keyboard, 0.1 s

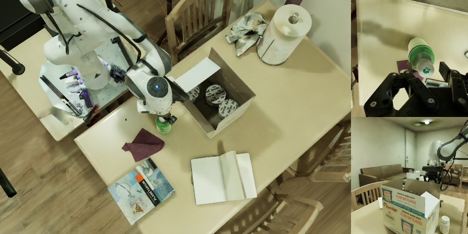R -52 1197 355, 1 100 1, 76 0 -65, 55. Camera 1401, 0 96 28, 100 0 0

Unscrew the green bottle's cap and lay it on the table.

> x40
